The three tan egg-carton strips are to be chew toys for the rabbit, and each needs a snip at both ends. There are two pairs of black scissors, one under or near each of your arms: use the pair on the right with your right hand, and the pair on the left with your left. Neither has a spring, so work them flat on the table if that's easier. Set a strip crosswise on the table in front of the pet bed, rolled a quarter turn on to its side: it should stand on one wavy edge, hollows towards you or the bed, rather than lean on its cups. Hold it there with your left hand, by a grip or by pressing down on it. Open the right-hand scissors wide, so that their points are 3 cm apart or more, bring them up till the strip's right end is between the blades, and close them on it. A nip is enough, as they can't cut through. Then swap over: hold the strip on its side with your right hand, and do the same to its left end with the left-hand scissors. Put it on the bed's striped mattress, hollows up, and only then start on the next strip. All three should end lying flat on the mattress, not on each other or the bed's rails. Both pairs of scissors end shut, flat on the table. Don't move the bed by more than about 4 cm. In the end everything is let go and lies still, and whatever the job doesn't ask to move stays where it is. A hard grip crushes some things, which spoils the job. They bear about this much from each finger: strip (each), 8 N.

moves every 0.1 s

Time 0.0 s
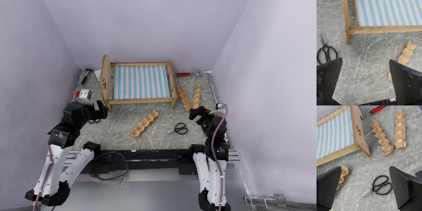C559 R566676347497525597592537493087 L431677347517544588598480492087

R495503500500496499494 L500504500499504502478
R490505501501491497494 L500507501498508503478
R482509501502484495495 L501514502497514506484
R476509501503478493500 L505519502496521508500
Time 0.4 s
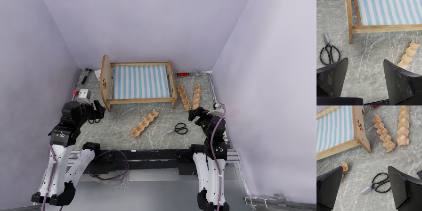C559 R564680348491529595593536498082 L429679348517546587598482491065

R470507501506474491500 L510522501495528510500
R467503501508471490500 L512522500495532510500
R466502502509470490500 L513521500496533510500
R465501501510469490500 L513521499497534510500
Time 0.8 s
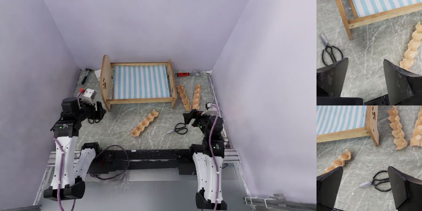C559 R556685348470530591593529521082 L429686349530555578595490471065

R465502502510469490500 L512521498497534510500
R464504502509468490500 L511521497497533509500
R465505502508469491500 L510521497497532509500
R466505502509469491500 L509519497498532509500
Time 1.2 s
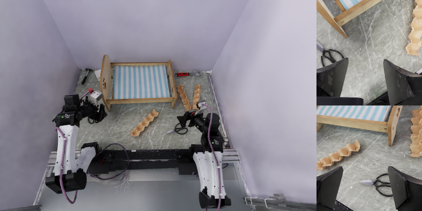C559 R546690349448531580585522547082 L430694350544564563585495447065

R466505502509469491500 L508517497499531508500
R466505501510469491500 L507514497499530508500
R467505501510469492500 L506509497500527506500
R467506501510470492500 L506504498501524505500
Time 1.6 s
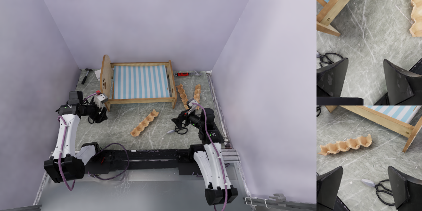C559 R537694349430535563570515570082 L430703350551573546570496428065

R468506500510470492500 L507496499503517502500
R468506500510470492500 L507490498505512500500
R468506499510470493500 L508487498505507498500
R469503500510470494500 L508487498504506497500
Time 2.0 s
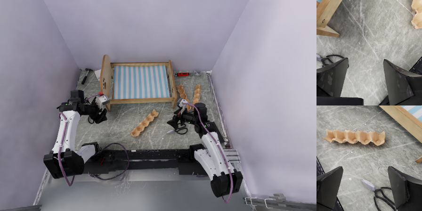C559 R528702349419542542550510586082 L429705350552574542563499423065

R468499500511469495500 L508486499504505497500
R468494502513469496500 L508486499504504497500
R468492502513469496500 L507488499503503497500
R468493501513469497500 L506493498502502498500
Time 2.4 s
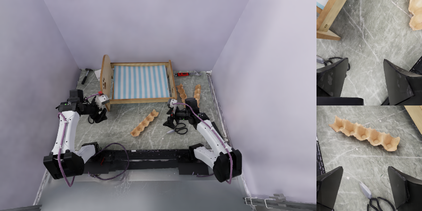C559 R519707349414548519525505597082 L431702350555572543561500421065

R468495500511469497500 L504497498
R469499498509469496500 L502500499
R470501496507469496500
R471501494506469496500
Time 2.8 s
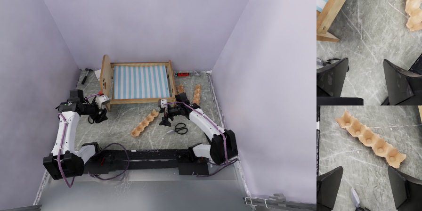C559 R510711351416554498497500600082 L432701349556571542560500420065

R471502493505469496500
R472503492504469496500
R472503491504469496500
R473504491503469496500
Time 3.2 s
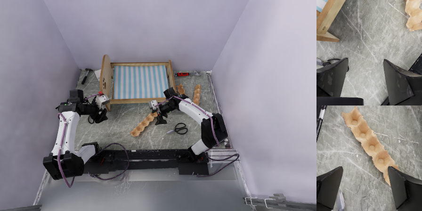C559 R502715351423560479472498596082 L432701349556571542560500420065

R474504490502469495500
R477505490502471495500
R486502490501478495500
R492501489500482495500
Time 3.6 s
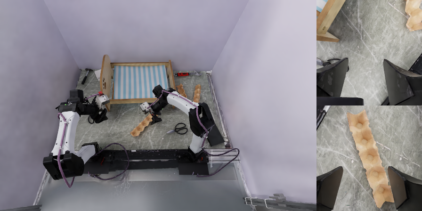C559 R493719351435565460445497584081 L432701349556571542560500420065

R494499490500484496500
R492498492500485496500
R492499491499486496500
R496498491499489496500
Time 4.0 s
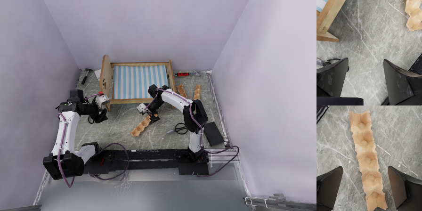C559 R490721351443568453435498576081 L432701349556571542560500420065

R497496491499491497500
R497496492499491497500
R495496493499490497500
R494497493498491497500
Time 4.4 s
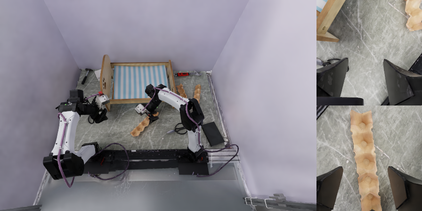C559 R488722351448569450429498571081 L432701349556571542560500420065

R497496491498493497500
R501494491497495498500
R502492491498497498500
R501491493498498499500
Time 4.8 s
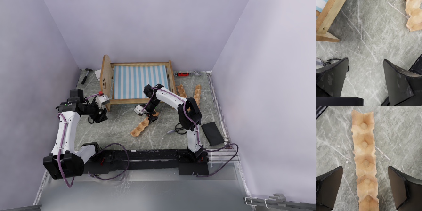C559 R487723351451570448427499568081 L432701349556571542560500420065

R501492493498498499500
R501492493498498499500
R500492494
R501495495
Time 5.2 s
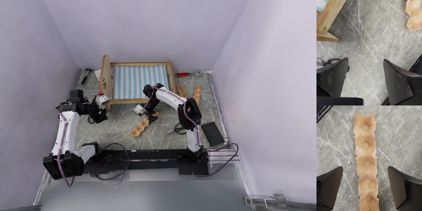C559 R487722350452570447426500567081 L432701350556571542560500420065

R501498496
R501500498
hold
hold
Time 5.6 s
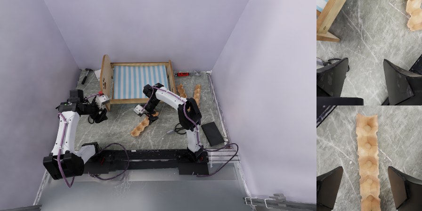C559 R488721349453570446426501567081 L431701350556572542560500420065

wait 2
R500503500503499503491
R502506500506497505491
R501518501507497506494
R501526502508497506500
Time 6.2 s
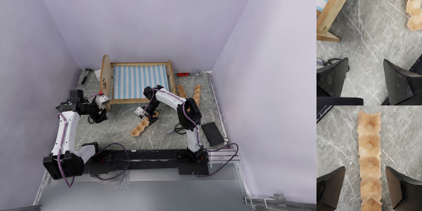C559 R488725348454570446424501565073 L431701350556572542560500420065

R497526505508498506500
R495523508508499506500
R494519509507499505500
R496516507505500504500
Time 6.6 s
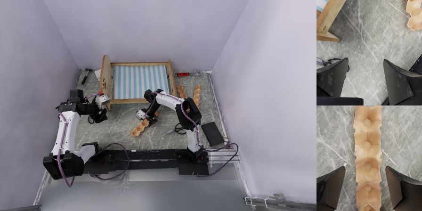C559 R488732349451570448423494564073 L431701350556572542560500420065

R498516505504500502500
R499518503
R500518502
R501519501
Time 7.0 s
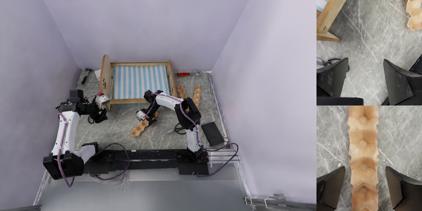C559 R487735350450570450423491564073 L431701350556572542560500420065

R502518500
R502517500
R502517500
R502514499
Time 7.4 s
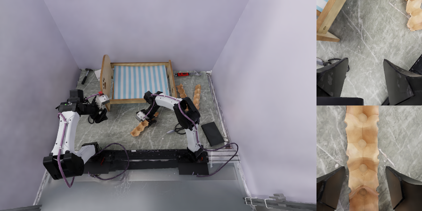C559 R486738350450570450424491564073 L431701350555572542560500420065

R502511499
R502509499
R503508499
R503508498
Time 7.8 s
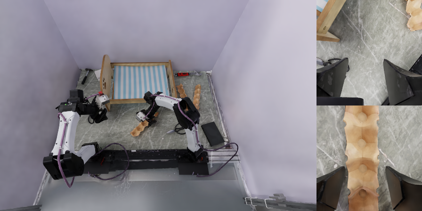C559 R486739350450570450424491564073 L431701350555572542560500420065

R503507498
R503506498
R502504500
R501502500
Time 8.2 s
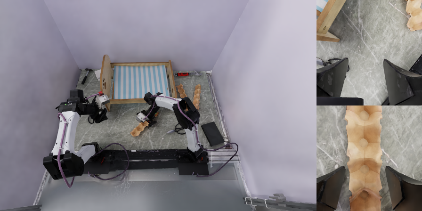C559 R487740350450571450423491564073 L431701350555572542560500420065

hold
hold
hold
hold
R500500500499500500476
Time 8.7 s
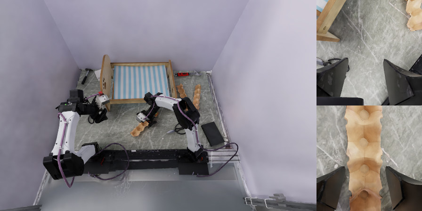C559 R487741350450571450423491564070 L431701350555572542560500420065

R500500500499500500476
R500500500499500500483
hold
hold
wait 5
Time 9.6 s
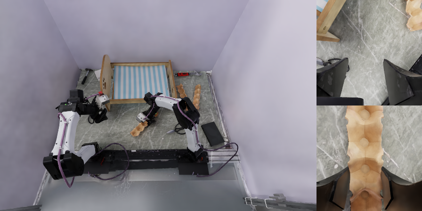C559 R487741350451571450423491564051 L431701350555572542560500420065

R501486499 L500500500500500500512
R502474498 L500500500500500500512
R502462498504503502500 L500500500500500500509
R500453501509505506500
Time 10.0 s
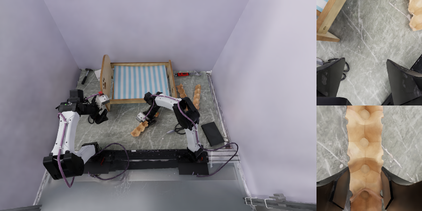C559 R488738349452571449424494564051 L431701350555572542560500420076

R499454504516510510500 L509502501497504498500
R499462504520512511500 L517504503495507496500
R497477506517511509500 L517504503495507496500
R492486510516509508500 L517501504496506495500
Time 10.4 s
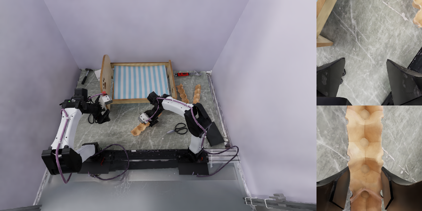C559 R490729347443573461430482569051 L435704350559574534555494417076

R490491514514508507500 L517498505497505494500
R493492512513508506500 L518496505498505494500
R493487511513507507500 L518496505498505494500
R492484511513506508500 L516495504498504494500
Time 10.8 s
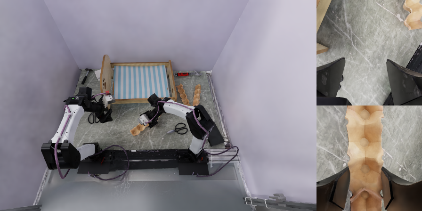C559 R489731348440574469434477571051 L439706351562574528550490414076

R493484511512506508500 L515494504498503493500
R493486510511505507500 L515494504498503493500
R494486510511505506500 L515495503498503493500
R493486509510504506500 L514494503499503494500
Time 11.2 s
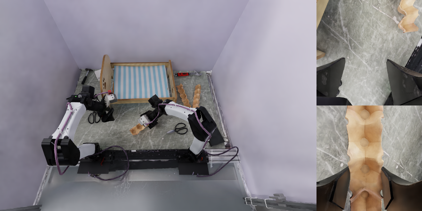C559 R489731349438574474436472572051 L441706351564573524547486413076

R494485508509504506500 L510493502500502494500
R494485508508503506500 L508492502500501495500
R495485508508503505500 L506492502500500495500
R495486507507502505500 L506493502500500496500
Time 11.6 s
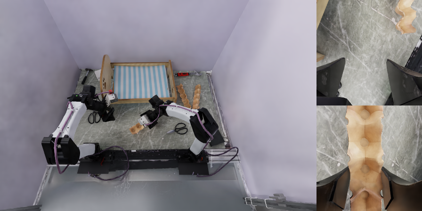C559 R488728350435573479439466572051 L442706352565572523547486413076

R496491505504501503500 L506493501500500496500
R498498502 L505494500500501496500
R500503500 L503496500
R501503500 L502498500
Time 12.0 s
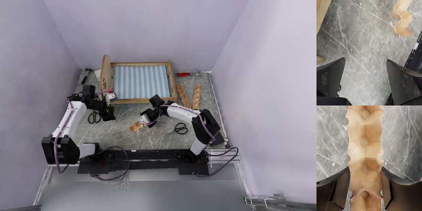C559 R487726351433572482440463571051 L444705352567570523546485412076

R501503499
R501503499
R501503499
R501503499 L498501499
R501503499 L498501499
R501503499
R501503499
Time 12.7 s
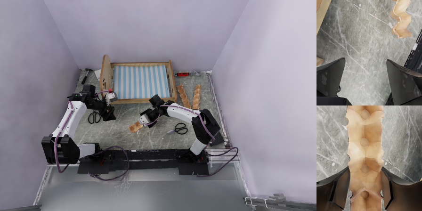C559 R487726351433572482440463571051 L444704352568570522545484412076

R501503499
hold
hold
hold
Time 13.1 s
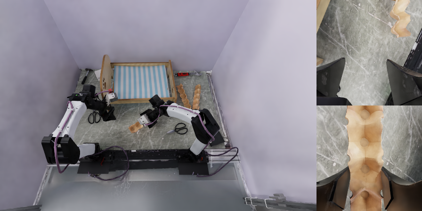C559 R488727351434572481440464571051 L444704352568570522545484412076

hold
hold
R499499501506504503500 L514504503496505498500
R499499502511508506500 L528508505492510495500
R498498503512509507500 L530508506492511494500
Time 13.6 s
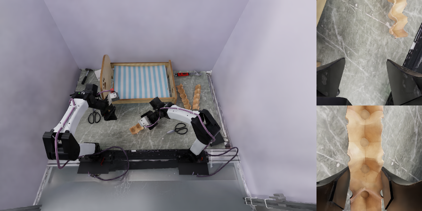C559 R490731349434574483441464572051 L447707352570570514540478411076

R494487509517511510500 L537508506491513492500
R488478517521513514500 L540504508491513490500
R490480516519512512500 L536501509494512490500
R490481515518512512500 L535503508493512490500
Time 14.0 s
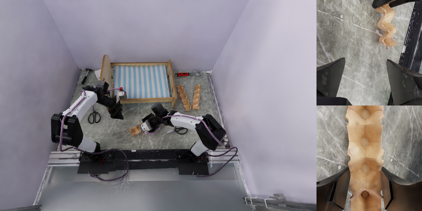C559 R490731348430571496448453571051 L456709354575566499528467410076

R489480518518512512500 L531502505494511491500
R491481516517512512500 L531500505495511491500
R492480515516511511500 L528501501495510492500
R492477515513509511500 L520499498496507494500
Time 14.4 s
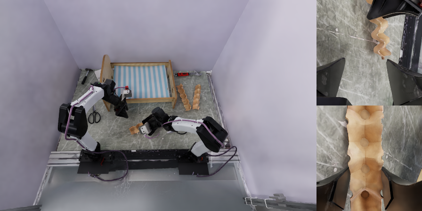C559 R489732349427568510455442568051 L464712358579560487516459410076

R492476515513509511500 L517498498497506495500
R492478514512509511500 L515497498497505495500
R493480511512509511500 L515499497496506496500
R493479511512509511500 L515500496495506496500
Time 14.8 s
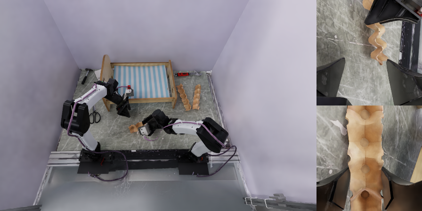C559 R489732350426564518461435565051 L467712359580558483511457410076

R494478511512509511500 L514500496495506496500
R493476512512509511500 L513499495496505496500
R493475513516511514500 L510498494497504497500
R493475513521514516500 L508497493497503498500
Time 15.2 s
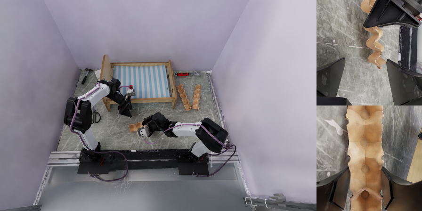C559 R489732351425561526465430562051 L470713359580556479508455411076

R494475513524517518500 L506497494498502498500
R493474516525519519500 L506498494498502498500
R494472519523519519500 L505498494498502498500
R495468521521518520500 L505498494498502498500
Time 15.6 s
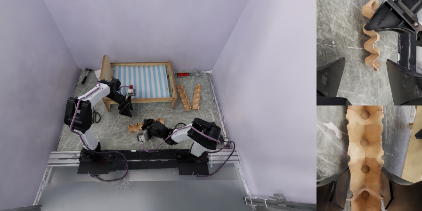C559 R488734350425549544475417550051 L470712359580555478506455411076

R496465519516514518500 L504499495
R497465516512511516500 L503500497
R498469512509508513500
R499475509507506511500
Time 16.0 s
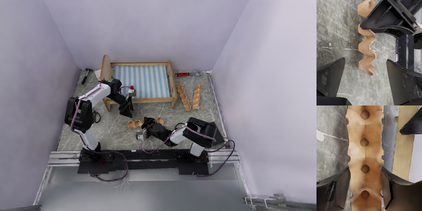C559 R487730353425539553485411544051 L471712358581554476505453412076

R499480506505504509500
R500483505504504507500
R499486504503503506500
R499489503502502505500
